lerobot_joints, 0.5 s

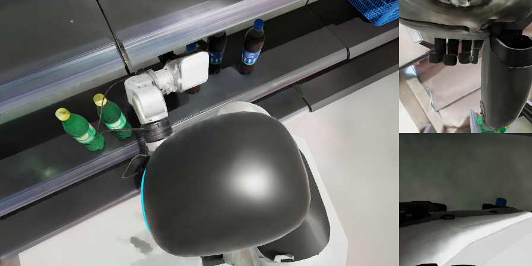R joints -81 -6 -68 -24 -38 57 -80, 86 -451 280, -7 -99 -11, -100 7 2, 61, tips -46 64 198, -47 142 205, -40 77 130, -64 82 125, -80 90 121. L joints -8 25 -13 9 0 -22 46, 310 195 156, 84 -52 -15, 54 81 24, 104, tips 6 43 197, 11 170 209, 21 89 128, 40 92 130, 61 100 128. Camera 114 28 785, -6 -38 -92, -99 14 0
{"right_j1.pos": -80.5, "right_j2.pos": -5.6, "right_j3.pos": -67.7, "right_j4.pos": -24.3, "right_j5.pos": -38.1, "right_j6.pos": 57.1, "right_j7.pos": -79.8, "right_grip.pos": 58, "right_thumb_x.pos": -46.5, "right_thumb_y.pos": 64.0, "right_thumb_z.pos": 197.6, "right_index_x.pos": -46.6, "right_index_y.pos": 141.7, "right_index_z.pos": 205.1, "right_middle_x.pos": -39.8, "right_middle_y.pos": 76.9, "right_middle_z.pos": 129.6, "right_ring_x.pos": -63.9, "right_ring_y.pos": 82.0, "right_ring_z.pos": 124.5, "right_little_x.pos": -80.4, "right_little_y.pos": 89.7, "right_little_z.pos": 121.1, "left_j1.pos": -8.0, "left_j2.pos": 24.6, "left_j3.pos": -13.1, "left_j4.pos": 8.6, "left_j5.pos": 0.4, "left_j6.pos": -21.5, "left_j7.pos": 46.0, "left_grip.pos": 100, "left_thumb_x.pos": 5.6, "left_thumb_y.pos": 43.5, "left_thumb_z.pos": 197.1, "left_index_x.pos": 10.7, "left_index_y.pos": 169.7, "left_index_z.pos": 208.8, "left_middle_x.pos": 21.1, "left_middle_y.pos": 89.2, "left_middle_z.pos": 127.5, "left_ring_x.pos": 39.8, "left_ring_y.pos": 91.9, "left_ring_z.pos": 129.5, "left_little_x.pos": 61.0, "left_little_y.pos": 99.7, "left_little_z.pos": 128.4}

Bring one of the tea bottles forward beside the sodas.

{"right_j1.pos": -87.3, "right_j2.pos": -9.5, "right_j3.pos": -76.4, "right_j4.pos": -10.2, "right_j5.pos": -40.0, "right_j6.pos": 41.8, "right_j7.pos": -86.7, "right_grip.pos": 64, "right_thumb_x.pos": -46.4, "right_thumb_y.pos": 64.3, "right_thumb_z.pos": 197.6, "right_index_x.pos": -46.6, "right_index_y.pos": 141.4, "right_index_z.pos": 205.1, "right_middle_x.pos": -39.8, "right_middle_y.pos": 76.9, "right_middle_z.pos": 129.6, "right_ring_x.pos": -63.9, "right_ring_y.pos": 82.0, "right_ring_z.pos": 124.5, "right_little_x.pos": -80.4, "right_little_y.pos": 89.7, "right_little_z.pos": 121.1, "left_j1.pos": -8.0, "left_j2.pos": 24.6, "left_j3.pos": -13.1, "left_j4.pos": 8.6, "left_j5.pos": 0.4, "left_j6.pos": -21.5, "left_j7.pos": 46.0, "left_grip.pos": 100, "left_thumb_x.pos": 5.6, "left_thumb_y.pos": 43.5, "left_thumb_z.pos": 197.1, "left_index_x.pos": 10.7, "left_index_y.pos": 169.7, "left_index_z.pos": 208.8, "left_middle_x.pos": 21.1, "left_middle_y.pos": 89.2, "left_middle_z.pos": 127.5, "left_ring_x.pos": 39.8, "left_ring_y.pos": 91.9, "left_ring_z.pos": 129.5, "left_little_x.pos": 61.0, "left_little_y.pos": 99.7, "left_little_z.pos": 128.3}
